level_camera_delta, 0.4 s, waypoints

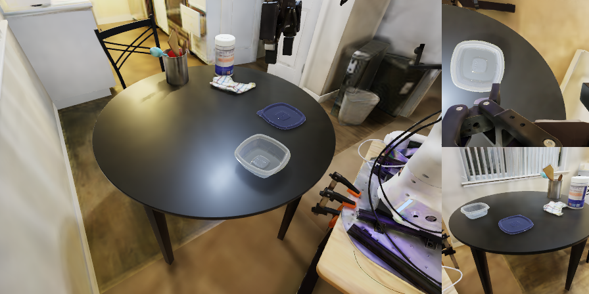R 129 201 484, 7 98 -21, -55 -14 -82, 88. Camera 631, 1 69 72, 100 -2 0

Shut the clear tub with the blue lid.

R507518526503513500456
